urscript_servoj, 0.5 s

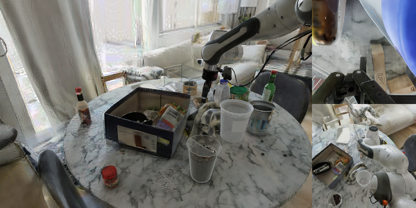R joints -38 57 24 -75 -17 132 -46, 712 -249 25, 9 9 -99, -53 85 3, 55. Camera 120 519 491, 71 -53 -46, -62 -79 -3
servoj([-0.6707, 0.9936, 0.4254, -1.3078, -0.2939, 2.2964, -0.8085])
rq_move(96)

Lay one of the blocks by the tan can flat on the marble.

servoj([-0.6397, 1.0013, 0.3923, -1.2830, -0.3064, 2.2970, -0.7768])
rq_move(97)
